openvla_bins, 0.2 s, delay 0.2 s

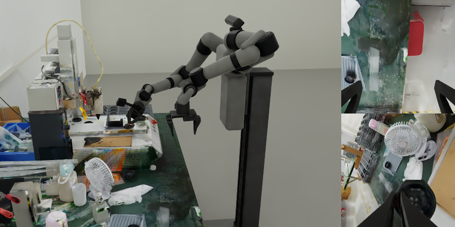R -198 44 1866, -26 63 -73, -44 59 67, 8. L 54 80 1582, 4 94 33, 99 -8 11, 89. Camera 931, 0 -94 -34

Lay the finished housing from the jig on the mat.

143 138 114 143 110 137 0 128 128 128 128 128 128 253
